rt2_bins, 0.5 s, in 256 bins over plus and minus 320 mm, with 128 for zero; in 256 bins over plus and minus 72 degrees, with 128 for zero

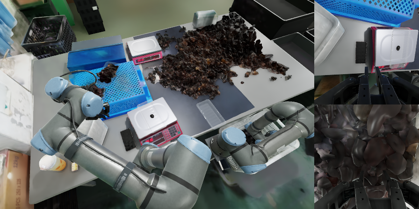R -81 -830 -413, 0 0 -100, -100 0 0, 40. L 326 332 361, 3 -26 -97, 10 -96 26, 16. Camera -90 207 1055, 47 -19 -86, -37 -93 0

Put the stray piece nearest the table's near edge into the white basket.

0 128 128 152 129 128 128 140 128 128 128 128 128 128 209
